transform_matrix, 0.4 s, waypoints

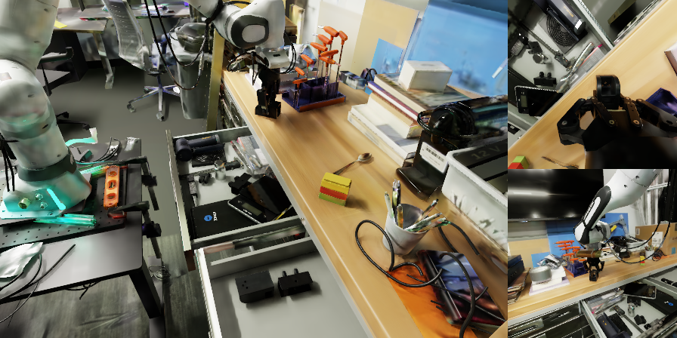R 656 160 372, 1 -1 -100, 66 75 0, 44. Camera 363 -742 859, 20 75 -63, 97 -25 0
matrix: -0.752 0.659 0.011 0.656 0.659 0.752 -0.007 0.160 -0.013 0.002 -1.000 0.372; gripper: 0.044

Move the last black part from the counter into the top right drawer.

matrix: -0.761 0.648 0.000 0.653 0.648 0.761 0.004 0.156 0.002 0.003 -1.000 0.434; gripper: 0.004
